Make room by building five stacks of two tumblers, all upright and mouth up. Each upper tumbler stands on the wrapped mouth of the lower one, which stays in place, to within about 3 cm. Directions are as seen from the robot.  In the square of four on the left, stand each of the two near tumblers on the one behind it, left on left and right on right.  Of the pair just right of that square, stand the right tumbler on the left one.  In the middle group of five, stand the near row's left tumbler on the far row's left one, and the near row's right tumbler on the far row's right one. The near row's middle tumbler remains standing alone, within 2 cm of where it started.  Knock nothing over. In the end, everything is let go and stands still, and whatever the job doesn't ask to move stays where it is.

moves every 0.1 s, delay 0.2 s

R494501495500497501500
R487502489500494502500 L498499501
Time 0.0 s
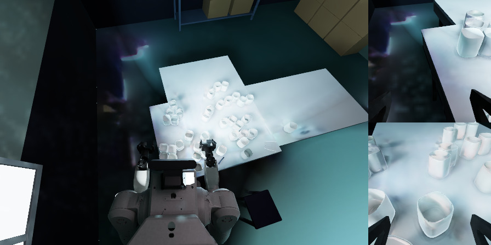C564 R549796356497536593600499504089e549785196 L425796349496537593600502504089e435784190

R479503481499490501500 L498498501
R475504476499487500500 L499499500
R468504470499484499500 L499499500
R466506467499482499500
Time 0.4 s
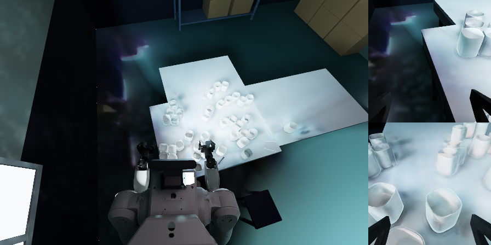C564 R542797349483537592598500518089e555782191 L425796349496537593600502504089e435784190

R459507460499479499500
R456508456499477499500
R454508454499476499500
R454508454499475498500
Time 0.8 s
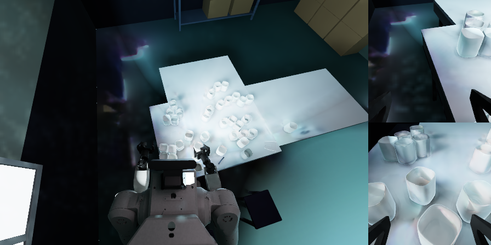C564 R526800334458538582589501546089e568776183 L425796349496537593600502504089e435784190

R453507454499475498500
R453506454499475498500
R456507460500477499500
R458509465500480499500e531495513
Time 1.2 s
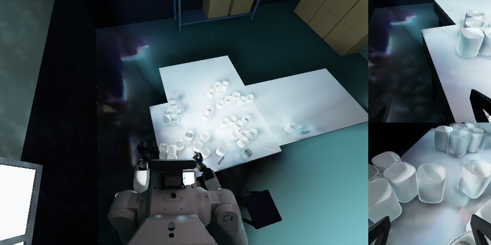C564 R507803316433540563569500573089e581770181 L425796349496537593600502504089e435784190

R464514484500487499500e515506519
R468518500500492499500
R477516513501497499500
R480512515
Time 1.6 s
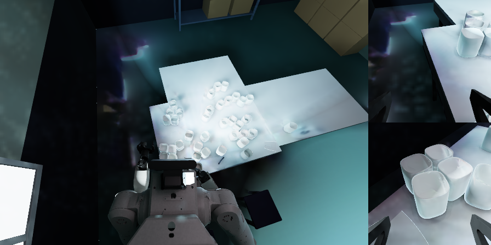C564 R495808308424541550555501583089e586771185 L425796349496537593600502504089e435784190

R485509510
R490507507
R495503503
R497502500
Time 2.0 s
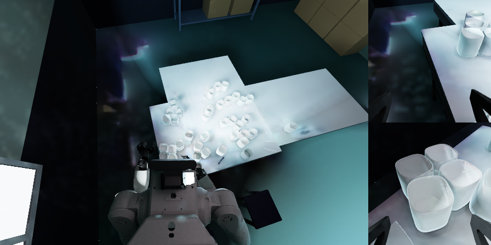C564 R489812313424541550555500584089e582776191 L425796349496537593600502504089e435784190

R498501499
R498501499
hold
hold
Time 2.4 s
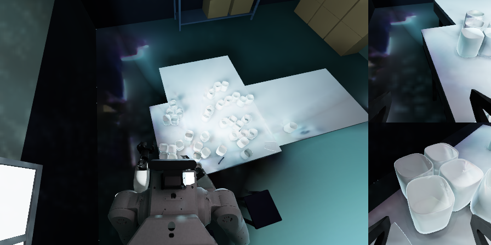C564 R488812313424541550555500584089e581776191 L425796349496537593600502504089e435784190

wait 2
R494505504
R489510508
R485513511
R486511512
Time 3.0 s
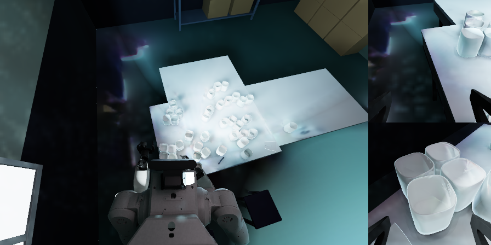C564 R486815314424541549554500584089e580778193 L425796349496537593600502504089e435784190

R488508510
R490506509
R492504507
R494504506
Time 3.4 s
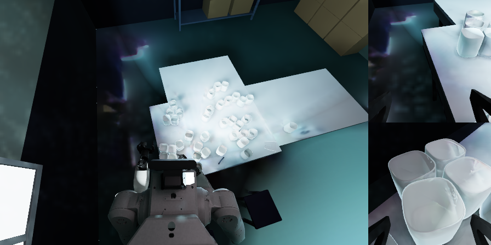C564 R481819317424542550555500584089e576781196 L425796349496537593600502504089e435784190

R495503505
R496502503
R496502504
R495502504
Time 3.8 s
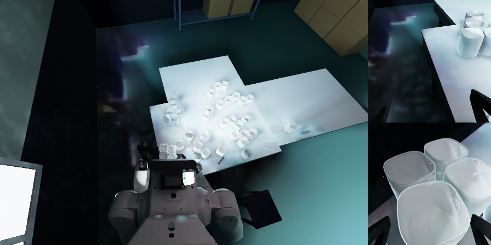C564 R479820319424541550555500584089e573782198 L425796349496537593600502504089e435784190

R495503505
R497501503
R499500501
R500499500
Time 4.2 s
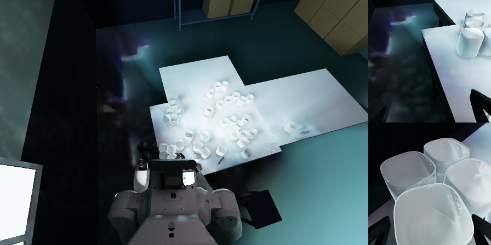C564 R477821320424541550555500584089e572783199 L425796349496537593600502504089e435784190

hold
R500499500501501500494
R500499500501501500494
R499500500500500500489
R499499500500500500489
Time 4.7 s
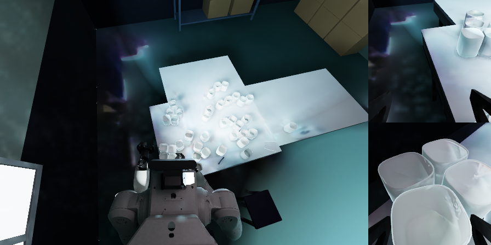C564 R477821321424541551555499583081e572783199 L425796349496537593600502504089e435784190

R500499500500500500489
R500500500500500500489
R500501500500500500494
R500500500500500500494
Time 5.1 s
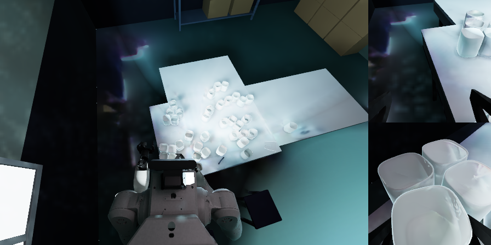C564 R477821321424541551555499583074e572783199 L425796349496537593600502504089e435784190

R501485499500500500494
R502471498500500500504
R502452498
R503444497
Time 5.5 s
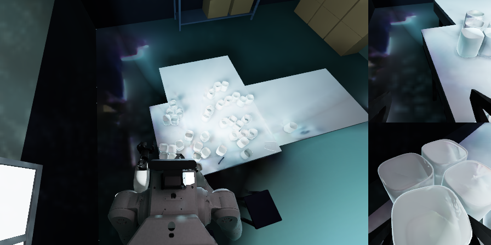C564 R477817320424541551556500583074e572783199 L425796349496537593600502504089e435784190

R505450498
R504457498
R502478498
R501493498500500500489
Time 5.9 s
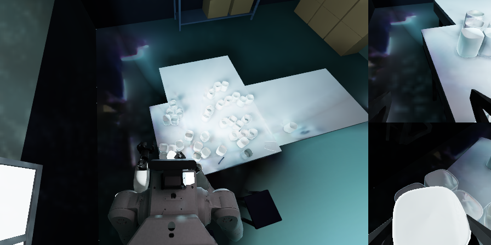C564 R478797320424540551555499583067e573782198 L425796349496537593600502504089e435784190

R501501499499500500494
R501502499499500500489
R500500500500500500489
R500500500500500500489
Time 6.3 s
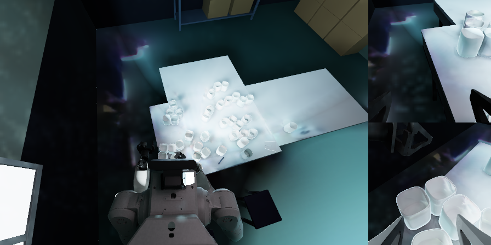C564 R478795319424540551555499583053e574782198 L425796349496537593600502504089e435784190

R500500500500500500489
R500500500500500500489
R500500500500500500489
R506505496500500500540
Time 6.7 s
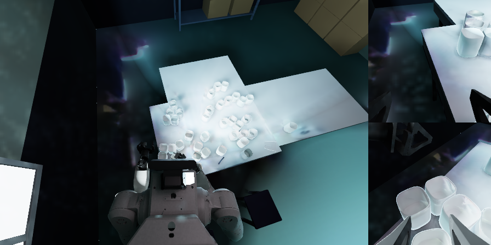C564 R478795319424540551555499583034e574782197 L425796349496537593600502504089e435784190

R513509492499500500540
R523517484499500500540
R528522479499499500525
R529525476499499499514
